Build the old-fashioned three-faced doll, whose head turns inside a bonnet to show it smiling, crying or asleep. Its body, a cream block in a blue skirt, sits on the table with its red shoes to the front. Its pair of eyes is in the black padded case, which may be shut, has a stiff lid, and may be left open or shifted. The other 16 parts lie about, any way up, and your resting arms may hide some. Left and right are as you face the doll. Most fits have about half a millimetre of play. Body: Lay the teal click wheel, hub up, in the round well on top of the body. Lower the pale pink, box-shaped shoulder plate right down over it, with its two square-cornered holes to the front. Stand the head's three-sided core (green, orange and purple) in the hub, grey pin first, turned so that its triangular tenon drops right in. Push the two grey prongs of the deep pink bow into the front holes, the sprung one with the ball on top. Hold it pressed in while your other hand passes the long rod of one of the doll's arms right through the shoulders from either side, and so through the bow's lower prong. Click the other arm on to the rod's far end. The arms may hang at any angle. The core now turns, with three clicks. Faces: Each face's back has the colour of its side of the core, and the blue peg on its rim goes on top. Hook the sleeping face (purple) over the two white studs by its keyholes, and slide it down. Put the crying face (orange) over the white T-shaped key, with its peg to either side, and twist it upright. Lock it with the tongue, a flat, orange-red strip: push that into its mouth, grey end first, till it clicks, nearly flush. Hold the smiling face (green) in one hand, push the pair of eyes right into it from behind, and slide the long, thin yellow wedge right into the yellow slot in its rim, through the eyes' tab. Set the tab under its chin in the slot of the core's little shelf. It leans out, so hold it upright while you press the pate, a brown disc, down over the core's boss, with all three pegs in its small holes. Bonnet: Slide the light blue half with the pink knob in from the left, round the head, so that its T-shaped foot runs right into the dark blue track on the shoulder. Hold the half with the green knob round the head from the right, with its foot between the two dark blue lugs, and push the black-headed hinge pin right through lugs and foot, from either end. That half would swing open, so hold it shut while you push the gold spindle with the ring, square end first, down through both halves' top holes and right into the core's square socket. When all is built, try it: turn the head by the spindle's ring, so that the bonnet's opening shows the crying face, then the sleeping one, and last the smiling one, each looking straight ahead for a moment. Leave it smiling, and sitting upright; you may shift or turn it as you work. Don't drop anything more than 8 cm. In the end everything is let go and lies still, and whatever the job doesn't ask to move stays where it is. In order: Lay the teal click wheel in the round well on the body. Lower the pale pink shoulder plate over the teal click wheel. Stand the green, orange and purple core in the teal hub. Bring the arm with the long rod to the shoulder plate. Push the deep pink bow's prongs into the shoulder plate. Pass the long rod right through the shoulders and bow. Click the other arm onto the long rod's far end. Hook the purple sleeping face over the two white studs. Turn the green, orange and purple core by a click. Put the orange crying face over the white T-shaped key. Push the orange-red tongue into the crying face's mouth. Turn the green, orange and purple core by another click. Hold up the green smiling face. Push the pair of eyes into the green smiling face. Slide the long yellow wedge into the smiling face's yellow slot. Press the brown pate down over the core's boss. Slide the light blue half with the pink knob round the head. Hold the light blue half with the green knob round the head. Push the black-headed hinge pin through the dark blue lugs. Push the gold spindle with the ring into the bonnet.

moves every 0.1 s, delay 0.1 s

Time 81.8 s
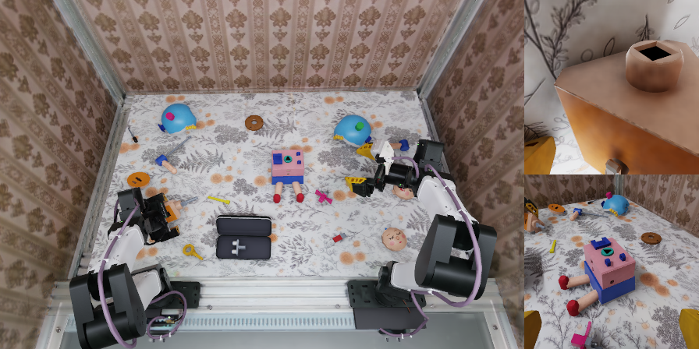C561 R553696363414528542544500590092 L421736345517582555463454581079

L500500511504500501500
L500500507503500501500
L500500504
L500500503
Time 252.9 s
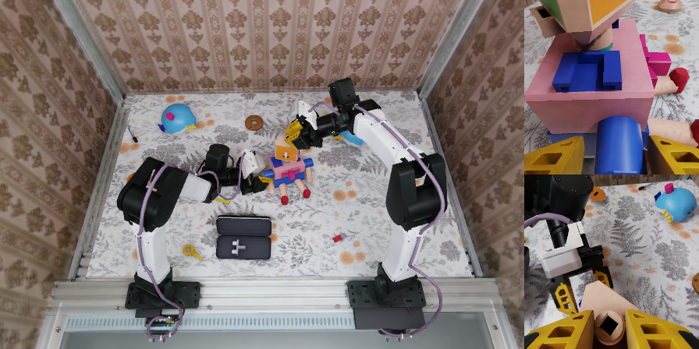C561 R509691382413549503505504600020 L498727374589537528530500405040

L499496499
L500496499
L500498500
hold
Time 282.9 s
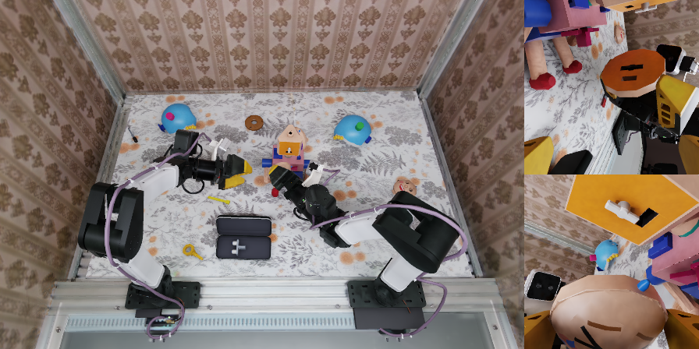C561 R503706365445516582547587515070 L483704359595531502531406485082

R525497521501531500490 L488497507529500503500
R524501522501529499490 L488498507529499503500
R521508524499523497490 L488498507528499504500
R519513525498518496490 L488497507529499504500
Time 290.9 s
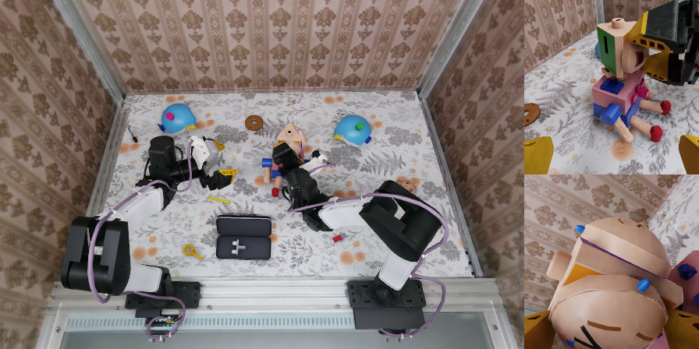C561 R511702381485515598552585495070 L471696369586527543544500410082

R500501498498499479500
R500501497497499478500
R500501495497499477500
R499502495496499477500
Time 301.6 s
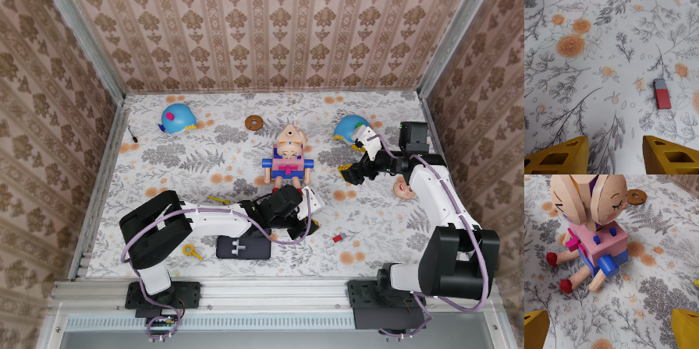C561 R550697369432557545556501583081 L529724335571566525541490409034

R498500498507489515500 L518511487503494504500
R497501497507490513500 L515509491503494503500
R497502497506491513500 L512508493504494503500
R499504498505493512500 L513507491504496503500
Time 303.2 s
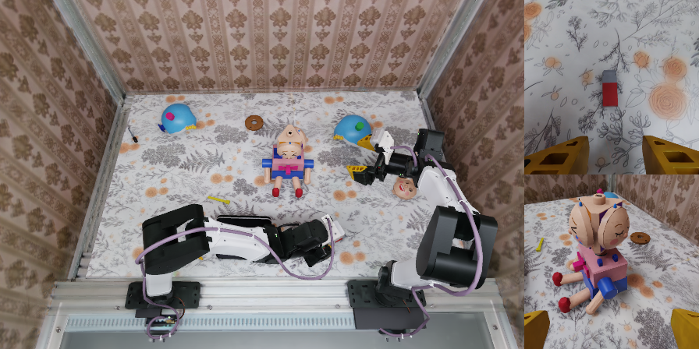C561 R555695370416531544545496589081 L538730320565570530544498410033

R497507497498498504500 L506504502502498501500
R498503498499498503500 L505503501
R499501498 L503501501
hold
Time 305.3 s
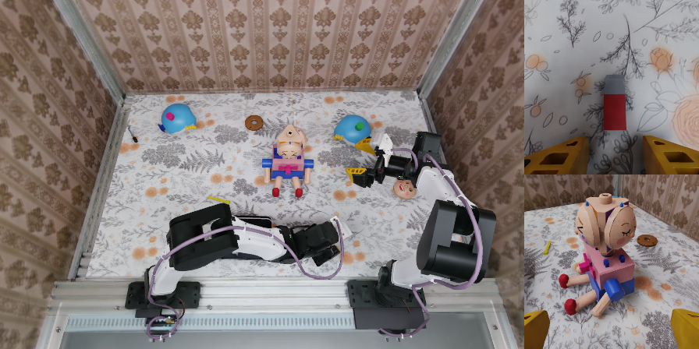C561 R554696369413528541542499591081 L544741323560573532547501412033

L511499507500502495500
L510501507500502496500
L509502505500502496500
L507501503500502497500
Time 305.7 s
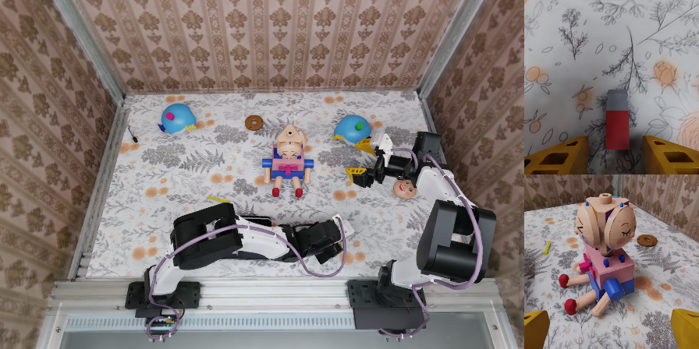C561 R554696369413528541542499591081 L547741325561571533548500412033

L504501501500503498500
L503502501
L503502501
L503501501
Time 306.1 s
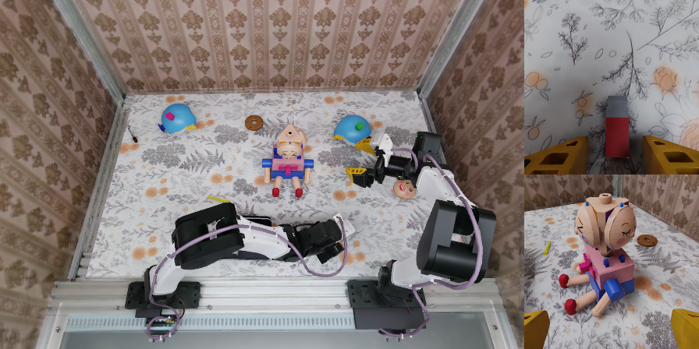C561 R554696369413528541542499591081 L547741326562571534548500412033

L502501501
hold
hold
L500501498
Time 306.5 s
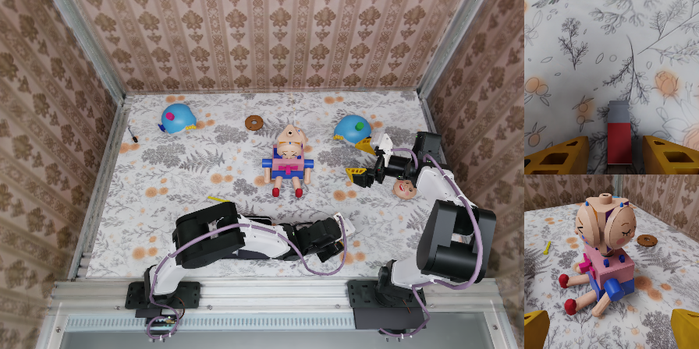C561 R554696369413528541542500591081 L548741326563570533546500411033

L499501499
L499501499
L499501499
L499501499
L499502499
L499501499
L499501499500499500466
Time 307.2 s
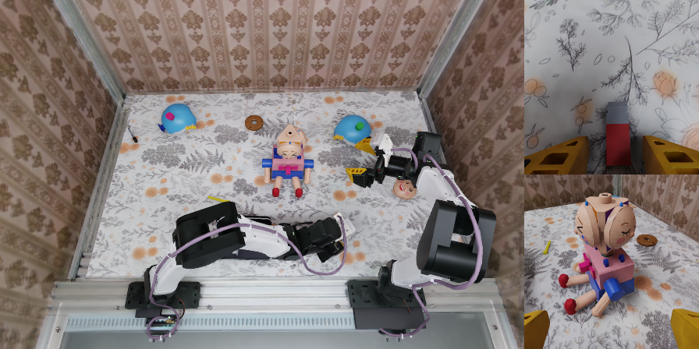C561 R554697369413528541543499590081 L548741326564570532546499411033

L499501499500499500466
L498502500500499500486
L498501501500499500486
L498501500500499500486
L498502500
L498502500
L498502500
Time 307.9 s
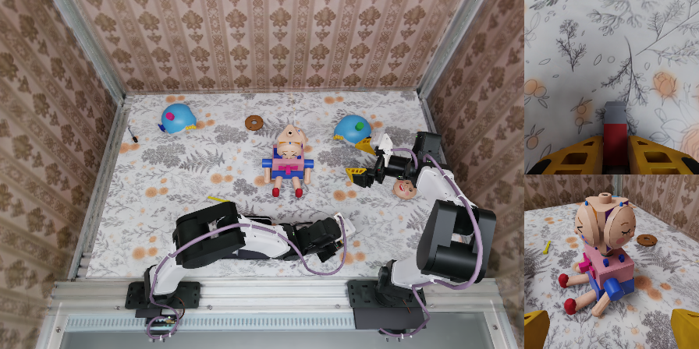C561 R554697369413528541543499590081 L548741326564570532546499411015

L498501500
L498502500
L498501500
L498501500
L498502500
L498502500
L499501499
L498502499
L498501500
L498501500
L497486501
L496471501
L486469511
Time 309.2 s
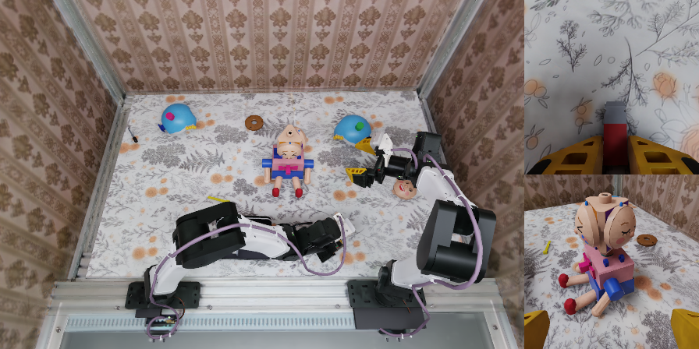C561 R554697369413528541543499590081 L548741326565569533546499411015

L478466521
L477466528
L476468531501497498490
L478468528501496498490
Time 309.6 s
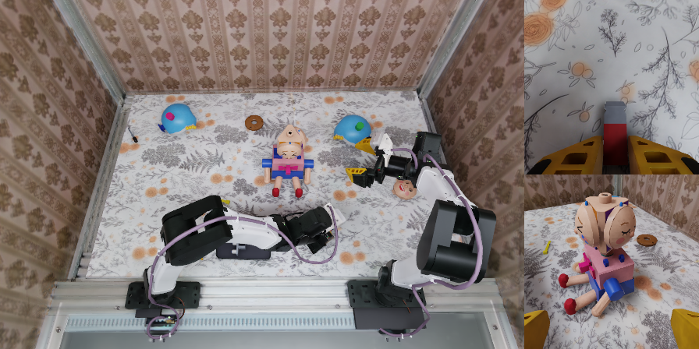C561 R554697369413528541543499590081 L541738331560573534550499413014

L477467528501494498490
L476464528501490497490
L475462530501485497490
L482466522501487497490
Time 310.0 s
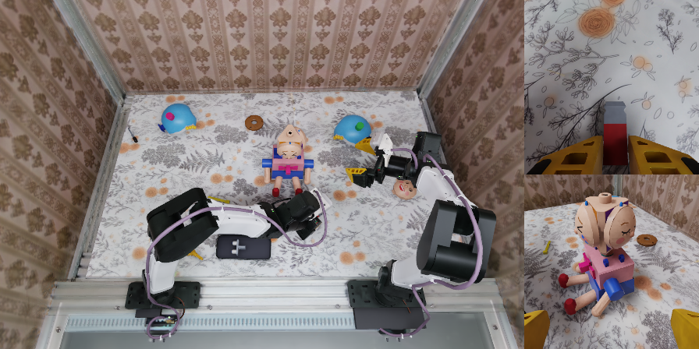C561 R554697369413528541543499590081 L531735341555574538557499418014

L481465523501483498490
L478464526501480499490
L475458532502475498490
L476451537504473496490
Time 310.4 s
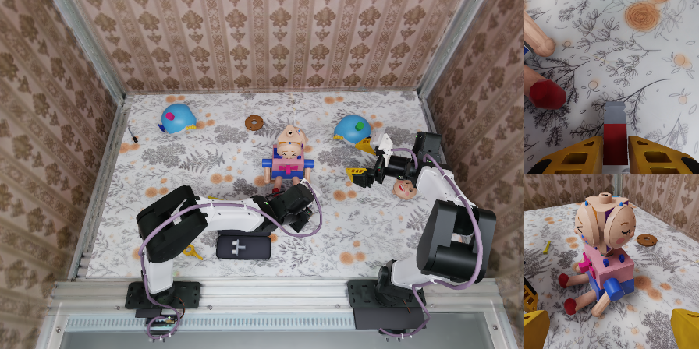C561 R554697369413528541543499590081 L522732347546578544570498429014

L480445536506472495490
L481445533506471495490
L483447528506471496490
L484448524506471496490
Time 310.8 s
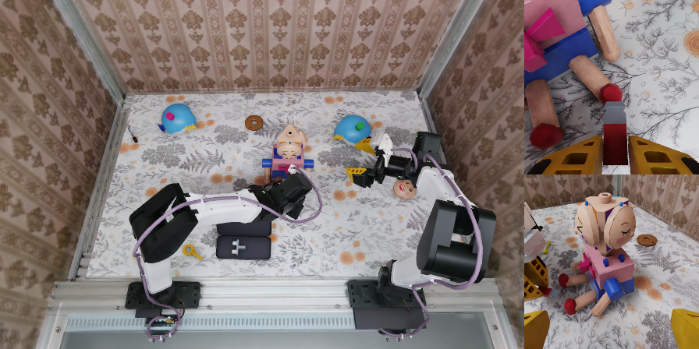C561 R554697369413528541543499590081 L516725355533578554586499449014

L487449519507471497490
L488451515507471497490
L489454512509471498490
L489461508509472499490
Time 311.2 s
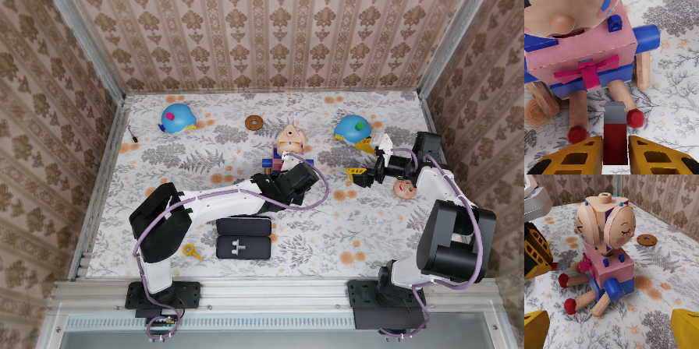C561 R554697369413528541543499590081 L513714360519575564597497474014

L490474508507479501490
L490483510506486502490
L491486512505492502490
L495485514505495501490
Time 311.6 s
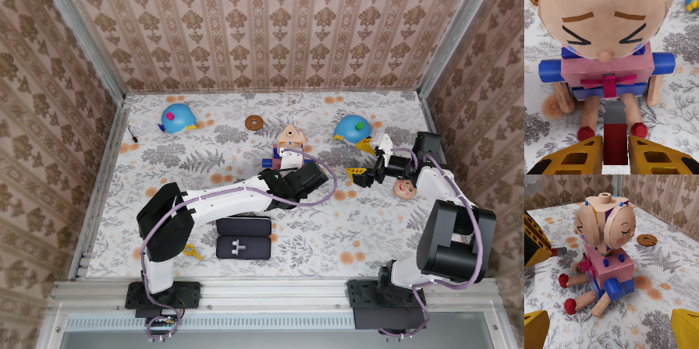C561 R554697369413528541543499590081 L512710361508573568600497491014

L498483516505496500490
L499481517505497500490
L499482514505497500490
L500482510505498500490
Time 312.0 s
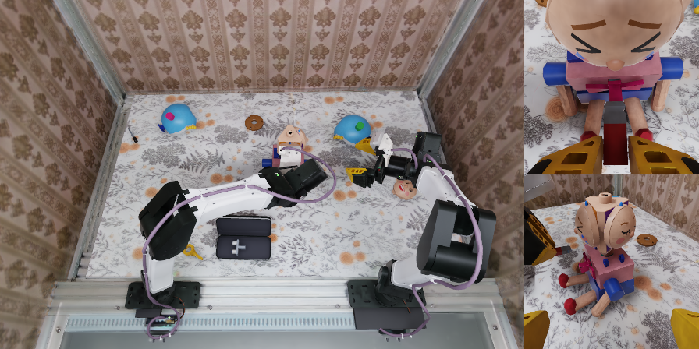C561 R554697369413528541543499590081 L510710364506573568600498494015

L500483508504498501490
L500483508504499501490
L500483508505499501490
L499486506504499500490
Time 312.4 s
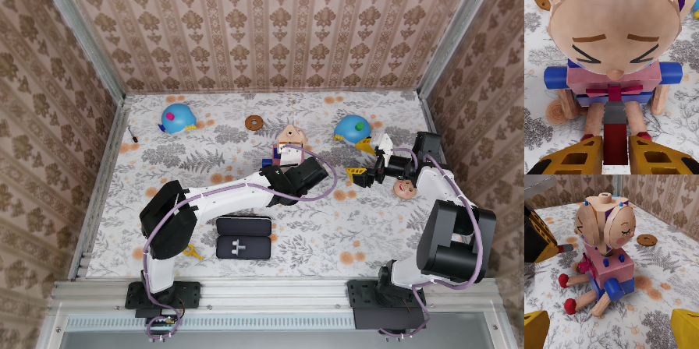C561 R554697369413528541543499590081 L511709364505572569600498494015

L498491504503499501490
L498493502
L499495501
L499497500
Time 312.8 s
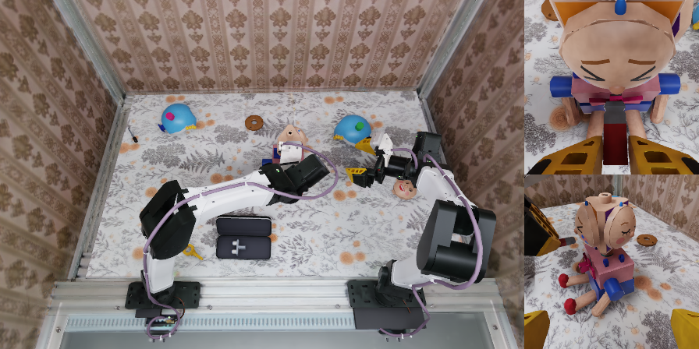C561 R554697369413528541543499590081 L511707366504570571600498496015

L500498500
L501498500
L501498500
L501498500
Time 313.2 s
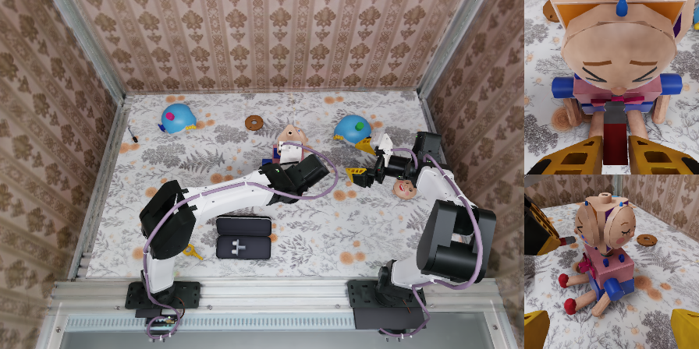C561 R554697369413528541543499590081 L510707366504570571600499496015

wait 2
L502499501501500502490
L503499503502501504490
L503500502502501504490
L502506501501500504490
L500509500500500504490
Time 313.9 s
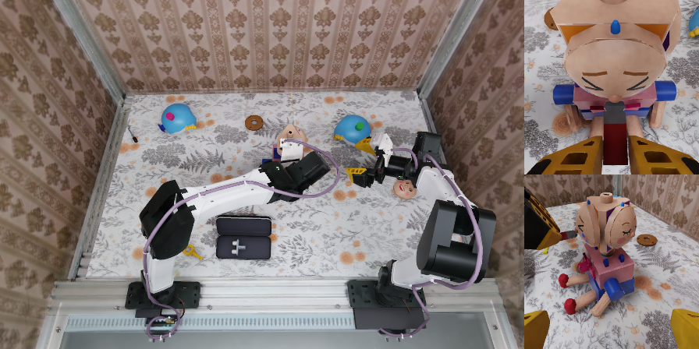C561 R554697369413528541543499590081 L511704367504569573600500495015

L501509500500500503490
L501508500
L501508500
L501508500
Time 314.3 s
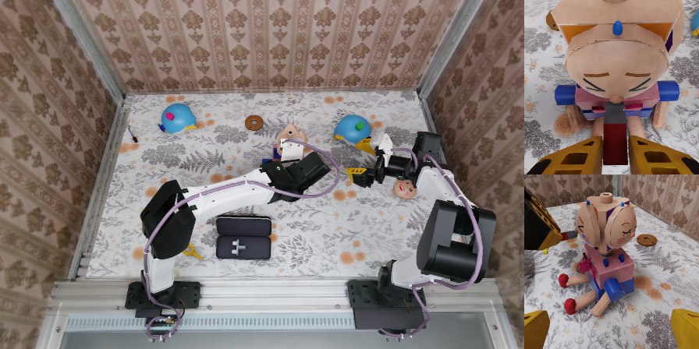C561 R554697369413528541543499590081 L511704367502568573600501495015

L501506499
L501503499
hold
hold
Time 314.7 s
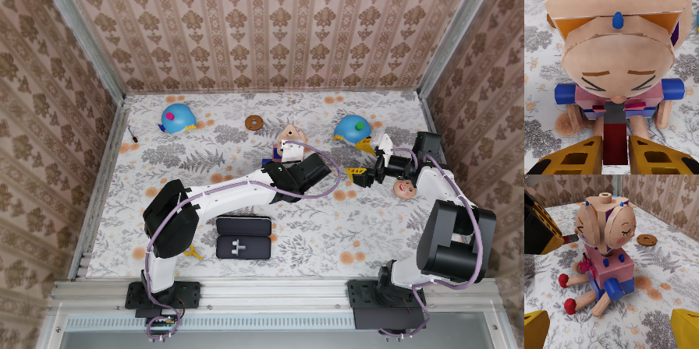C561 R554697369413528541543499590081 L511706367501569573600503496015

hold
L502501500
L503501501500500501490
L503501501
L503500501
L500498503
L499497505
L499497505
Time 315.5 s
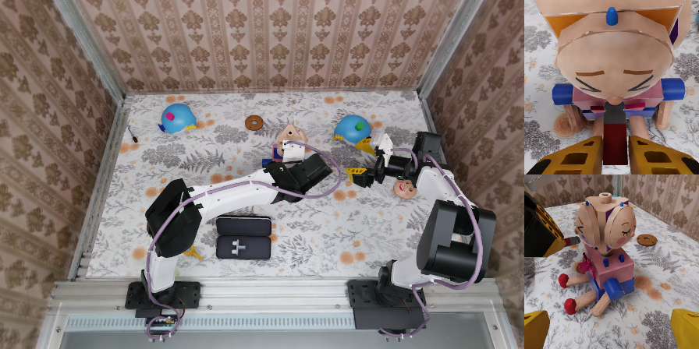C561 R554697369413528541543499590081 L511707368501569573600504495015

L499497507
L500497508
L501497507
L500498507
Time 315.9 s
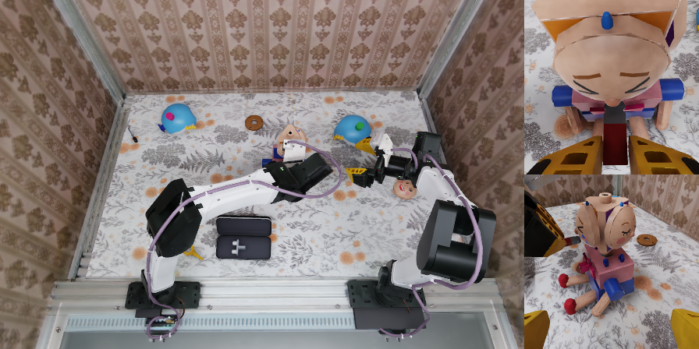C561 R554697369413528541543499590081 L511707368501569573600505494015

L499498505
L499498505
L499498505
L499498505
L500499504
hold
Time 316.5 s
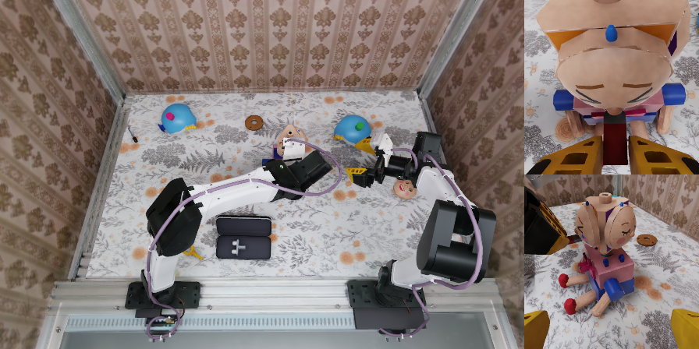C561 R554697369413528541543499590081 L511706369500568573600505495015

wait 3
L501500500
L500501500498500500490
L500501502
L500501503
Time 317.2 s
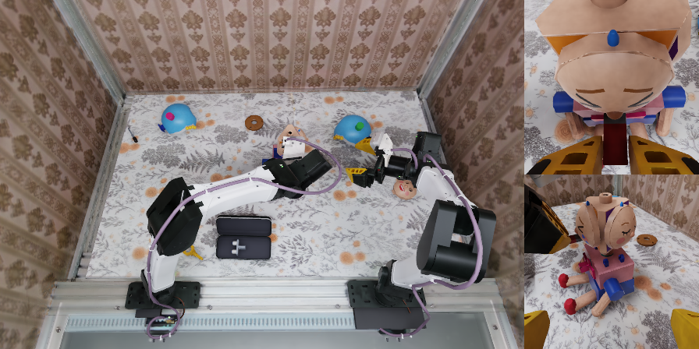C561 R554697369413528541543499590081 L511706370501568573600504495015

L498501503
L498501502
L498501503
L498501503
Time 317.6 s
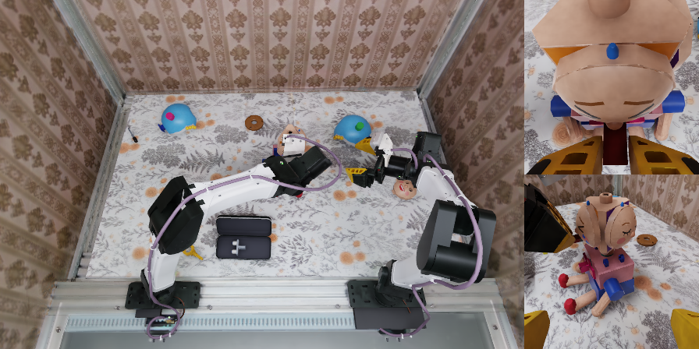C561 R554697369413528541543499590081 L511706371501569573600503496015

L498501504
L498501503
L499501502
hold
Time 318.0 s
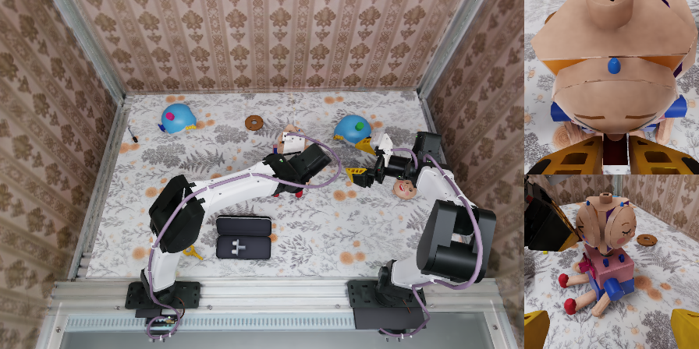C561 R554697369413528541543499590081 L511706373501569572600503496015

hold
L499501499
L498501499
L498501499
L498501499
L499501499
L499501499
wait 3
L500500499
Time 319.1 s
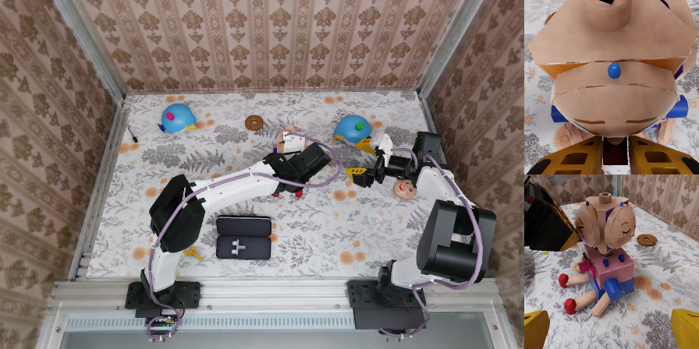C561 R554697369413528541543499590081 L511706373500569572600504495015

L502500500
L502500500500500500514
L502500500500499500512
L501500500500499500510
hold
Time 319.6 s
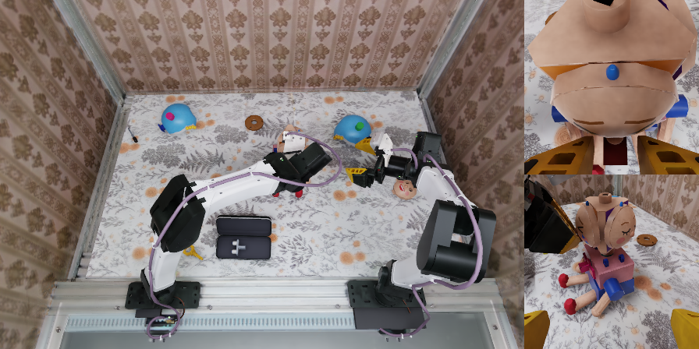C561 R554697369413528541543499590081 L511706373500570572600505495026

hold
L501502499
hold
hold
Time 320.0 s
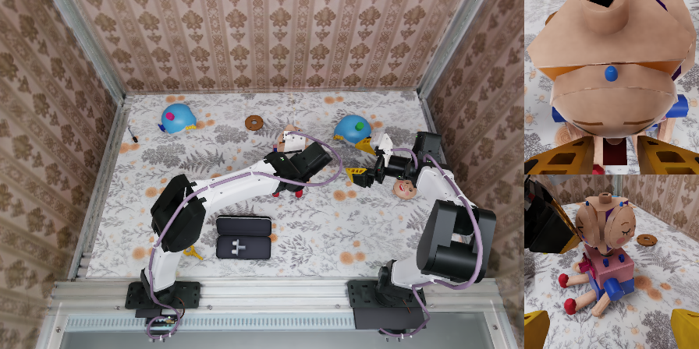C561 R554697369413528541543499590081 L511706373500570572600505495026

L501495495
L501490489501500499500
L501482481
L501474474
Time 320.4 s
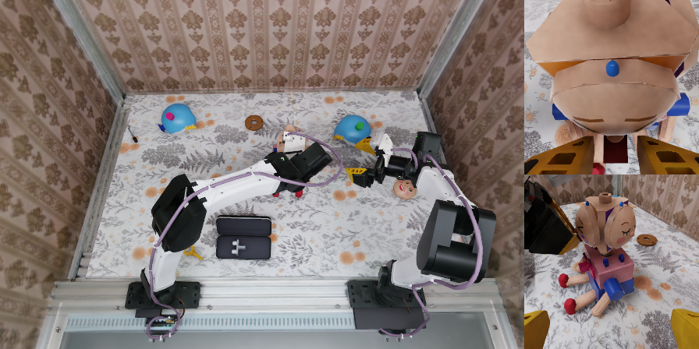C561 R554697369413528541543499590081 L511706372499571571600506496026

L500472476505506501500
L497470483509511502500
L493474492513516503500
L495482498516519505500
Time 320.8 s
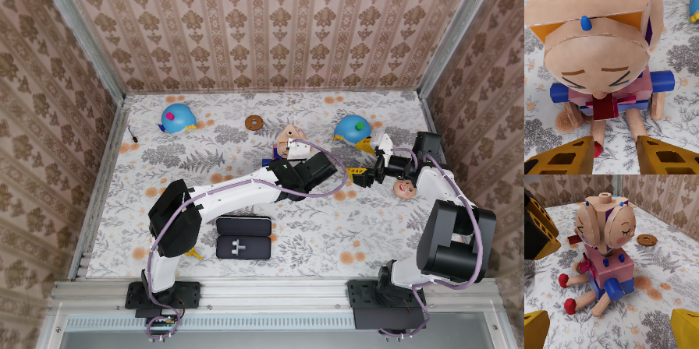C561 R554697369413528541543499590081 L513705366501571570599508490026

L501486502519521506500
L506486504520522505500
L508482504522521505500
L509477505524521504500
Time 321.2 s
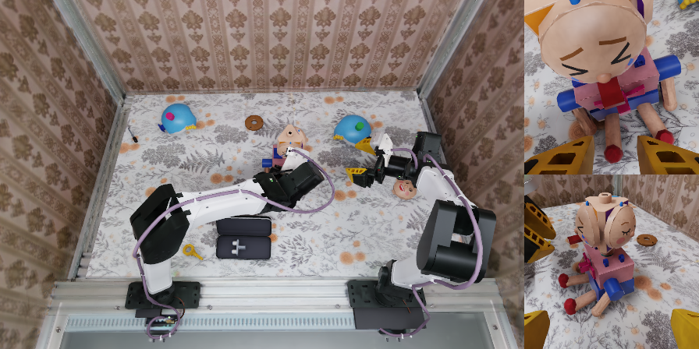C561 R554697369413528541543499590081 L509707364508565575594519473026

L510475505525520504500
L509475504526519504500
L509474504527517504500
L508473503528516505500
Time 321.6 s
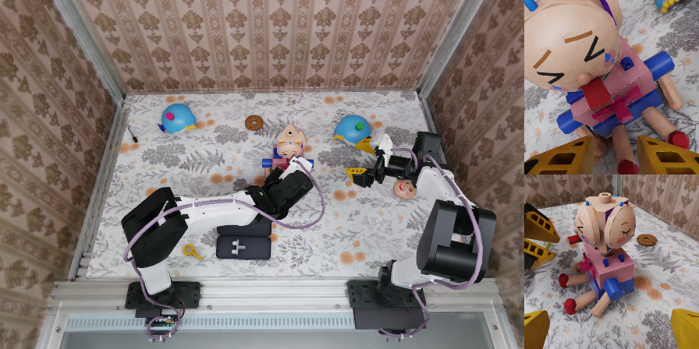C561 R554697369413528541543499590081 L510710365519554582583536457026

L508471503528515505500
L507471502529514505500
L506473501529512505474
L505476500529511506474
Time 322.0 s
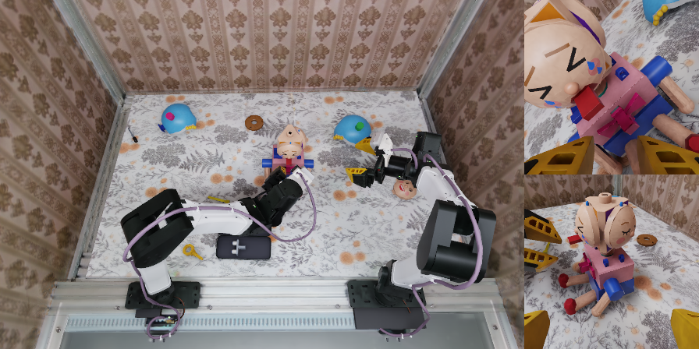C561 R554697369413528541543499590081 L510710366527539588570554454018

L505481500529509507491
L503485499529508509500
L502485498529506509500
L501482497529505509500
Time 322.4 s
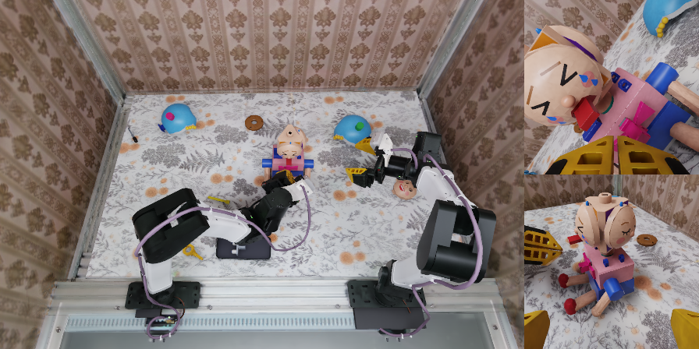C561 R554697369413528541543499590081 L511711367532523592558572461000

L500479499526503506500
L498478501522502503500
L496478502519501501500
L494480501514501499500
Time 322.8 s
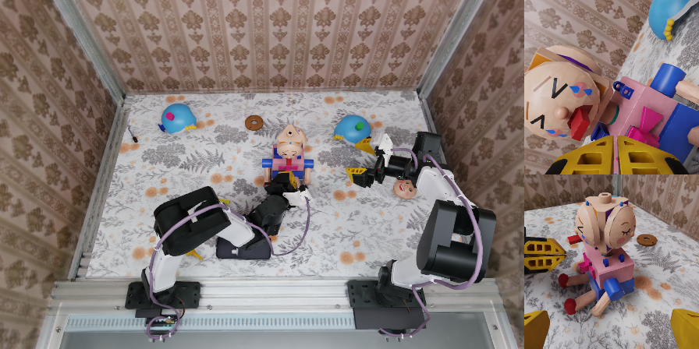C561 R554697369413528541543499590081 L513711368534509594547584474000

L495482499510501498500
L495484499507501497500
L495487498506501497500
L495489497505501497500
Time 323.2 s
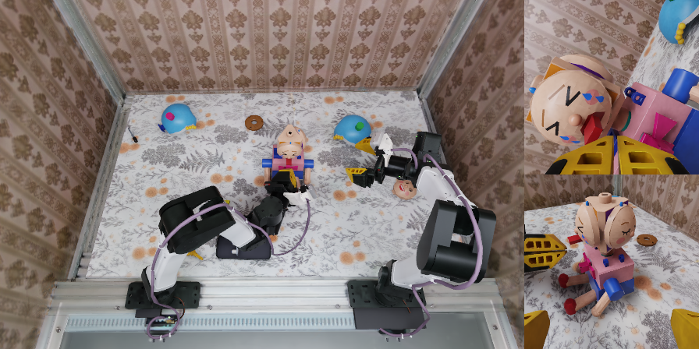C561 R554697369413528541543499590081 L513709369534503594545587480000

L496490497504501496500
L496492497503501497500
L498493498503501497500
L499494499502501497500
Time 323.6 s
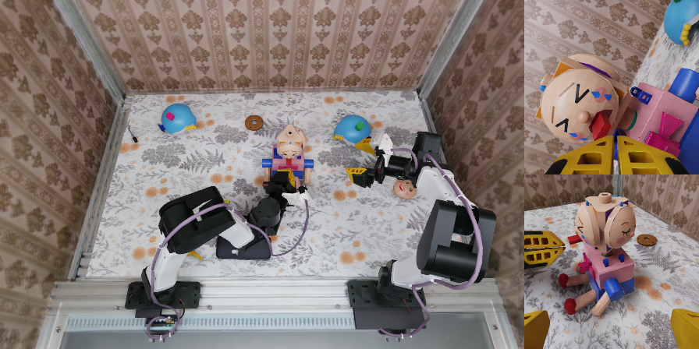C561 R554697369413528541543500590081 L512707368534501594546587483000

L500495500
L501498499
hold
hold
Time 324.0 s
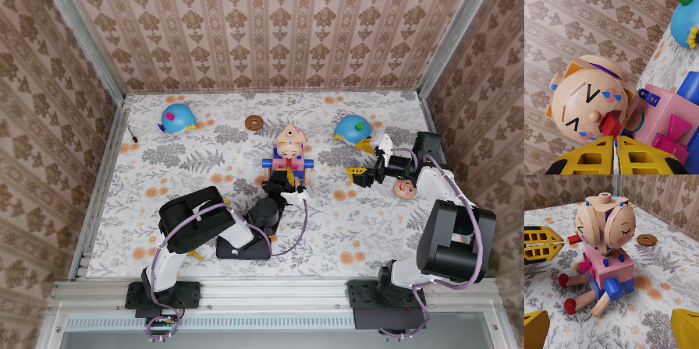C561 R554697369413528541543500590081 L511706368534498594548586484000

hold
hold
hold
hold
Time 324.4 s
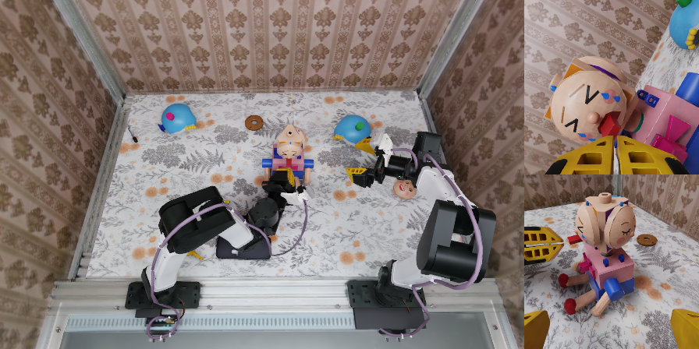C561 R554697369413528541543500590081 L511706368535498594548586484000

L500500503499500502500
L499499507
L500499509
L500499511
L502498511
L503496511
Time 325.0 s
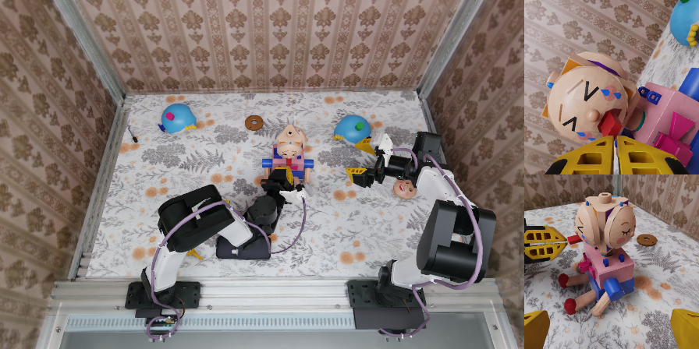C561 R554697369413528541543500590081 L510707370535499594547587483000

L504496511
L505495512
L506494512
L506495512500499500500
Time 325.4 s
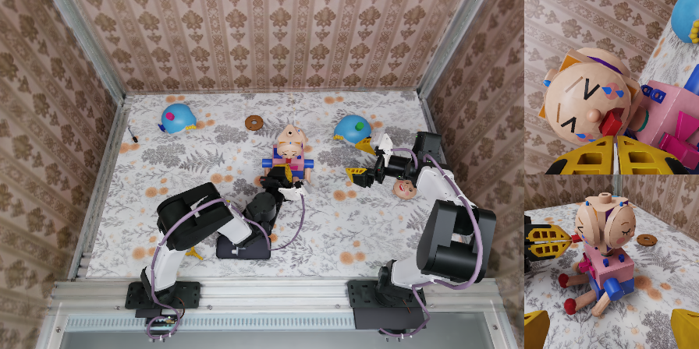C561 R554697369413528541543500590081 L510706372535499594547587483000

L506497510
L505498507
L504500507
L502499509500498501500
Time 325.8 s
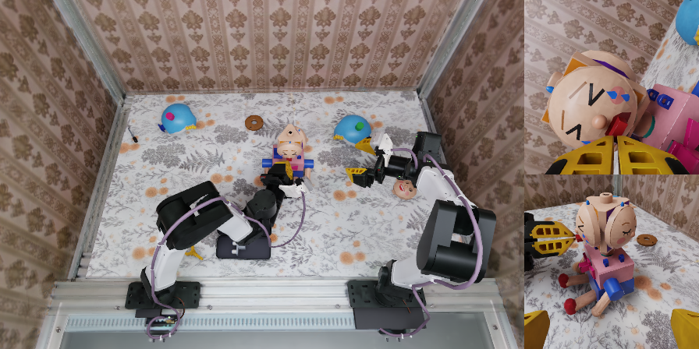C561 R554697369413528541543500590081 L510705373534499594547587484000

L502499508
L503499508
L503500507
L503500507
L503500507
L503500507
L502501506
